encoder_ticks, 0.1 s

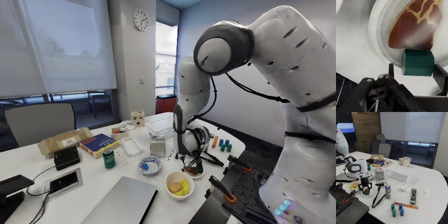R joints 38 49 -27 -139 40 162 110, 351 -64 42, -25 -22 -94, 70 -72 -2, 60. Camera 85 490 611, 68 -65 -34, -68 -73 4
2475,2603,1739,463,2507,3892,3295,60

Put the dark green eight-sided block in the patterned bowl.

2450,2618,1765,475,2527,3921,3286,60
